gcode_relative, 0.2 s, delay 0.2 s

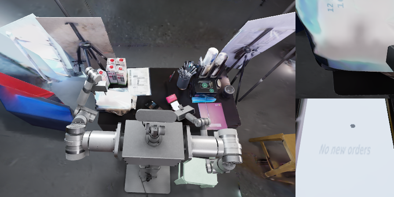R 421 -214 25, 68 36 -64, 47 -88 1, 78. L 458 424 142, 1 0 -100, 3 -100 0, 80. Camera -199 33 1310, 48 0 -88, 4 -100 2

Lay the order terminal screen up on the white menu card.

T1 G91 G1 X-6.7 Y0.1 Z19.0 A0.2 B0.3 C-0.1 S59.5
